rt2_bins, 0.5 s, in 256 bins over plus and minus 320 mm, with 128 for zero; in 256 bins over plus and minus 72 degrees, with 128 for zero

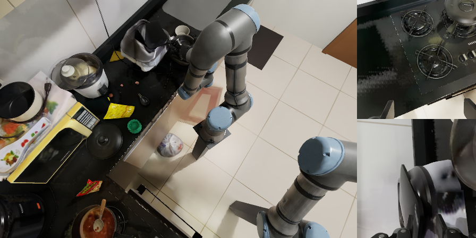R -63 -827 182, 17 -94 -31, -5 31 -95, 32. L 374 354 403, 46 -4 -89, -1 -100 5, 88. Camera 335 -164 1072, -19 -27 -94, -82 57 0

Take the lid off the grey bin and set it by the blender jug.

0 129 121 128 128 128 128 255 128 128 128 128 128 128 0
